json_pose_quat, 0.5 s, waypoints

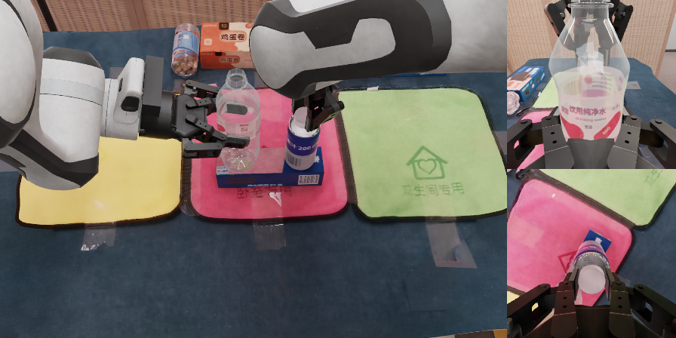R 482 -67 184, -1 0 -100, -88 -47 1, 30. L 484 37 155, 1 -97 -26, -100 -1 0, 54. Camera -1 31 813, 52 -2 -85, -4 -100 0
{"right": {"position": [0.482, -0.067, 0.184], "rotation": [0.002, 0.859, -0.513, -0.006], "gripper": 0.030}, "left": {"position": [0.484, 0.037, 0.155], "rotation": [0.427, 0.563, -0.560, 0.433], "gripper": 0.054}}

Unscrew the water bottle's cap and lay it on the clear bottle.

{"right": {"position": [0.482, -0.069, 0.170], "rotation": [0.002, 0.858, -0.514, -0.003], "gripper": 0.000}, "left": {"gripper": 0.014}}
